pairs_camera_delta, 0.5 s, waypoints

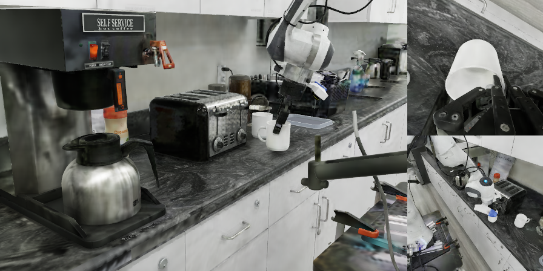R 238 -18 1290, -28 90 32, -20 27 -94, 8. Camera 405, 0 -97 -26

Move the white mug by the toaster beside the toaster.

position x=-116 y=+5 z=-149 rotation rx=-0.9 ry=+0.3 rz=+1.1 grip=-8
